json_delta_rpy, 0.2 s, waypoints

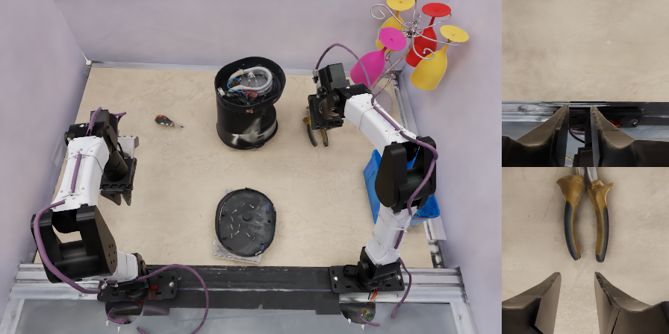R 439 -218 100, 46 -1 -89, 10 -99 6, 34. L 202 338 118, -1 0 -100, -1 -100 0, 19. Camera -146 61 956, 46 -6 -88, -4 -100 5

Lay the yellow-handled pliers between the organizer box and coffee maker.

{"right": {"position": {"x": 27.3, "y": 11.5, "z": -41.6}, "rotation": {"roll": -1.5, "pitch": -1.9, "yaw": 0.2}}, "left": {"position": {"x": 0.6, "y": 0.0, "z": -0.2}, "rotation": {"roll": 0.4, "pitch": 0.2, "yaw": 0.2}}}
